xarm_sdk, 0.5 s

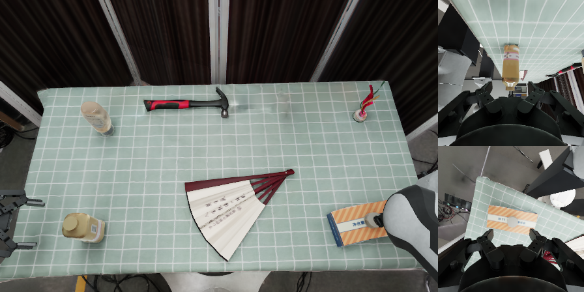R 338 -426 158, 0 0 -100, -43 90 0, 85. L 282 414 162, 4 -85 -53, 100 6 -1, 85. Camera 186 -14 890, 39 1 -92, 3 -100 0
right.set_servo_cartesian([337.8, -425.6, 158.0, -179.8, 0.1, -154.7])
right.set_gripper_position(848)
left.set_servo_cartesian([282.5, 414.0, 162.1, -178.9, 57.9, 94.2])
left.set_gripper_position(846)

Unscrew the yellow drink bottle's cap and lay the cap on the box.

finish()
